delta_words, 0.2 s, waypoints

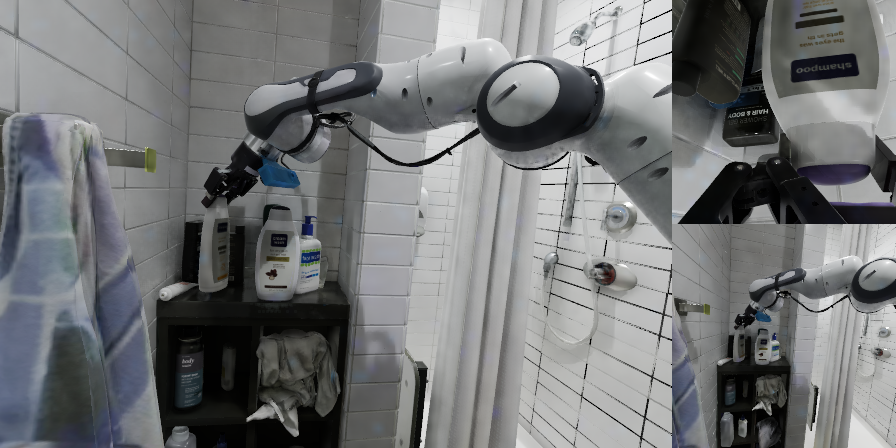R -285 44 775, -61 76 21, -34 -1 -94, 57. Camera 269, 1 9 100, 100 -8 0

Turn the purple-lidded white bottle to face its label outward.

R right 21 up 2 near 6 tipaway 1 cw 16 close 39
